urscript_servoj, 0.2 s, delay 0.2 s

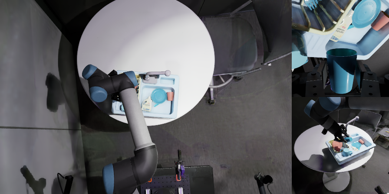R joints -165 -48 55 -62 -121 3, 609 167 206, -35 -62 -70, 45 -77 45, 36. Camera 413 88 1475, 15 -1 -99, -5 -100 0
servoj([-2.8868, -0.8416, 0.9635, -1.0786, -2.1046, 0.0588])
rq_move(147)

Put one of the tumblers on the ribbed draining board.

servoj([-2.7908, -0.7444, 0.8647, -0.8652, -2.2712, 0.0122])
rq_move(254)
